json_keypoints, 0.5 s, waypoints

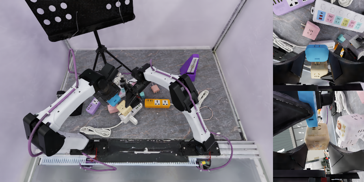R 187 83 162, -68 71 -19, 8 -18 -98, 57. L 234 169 172, 30 9 -95, 71 -69 16, 65. Camera -108 15 850, 49 3 -87, 1 -100 -3
{"right": {"points": [268.6, -1.7, 184.3, 183.8, 90.2, 199.8, 189.9, 76.3, 124.1]}, "left": {"points": [198.2, 158.9, 285.6, 264.3, 140.3, 178.4, 204.3, 198.5, 164.8]}}

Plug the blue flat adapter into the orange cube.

{"right": {"points": [268.6, -1.7, 184.0, 184.4, 89.0, 192.8, 189.4, 77.5, 130.5]}, "left": {"points": [192.3, 153.5, 285.6, 252.8, 137.0, 177.4, 204.6, 187.0, 165.7]}}
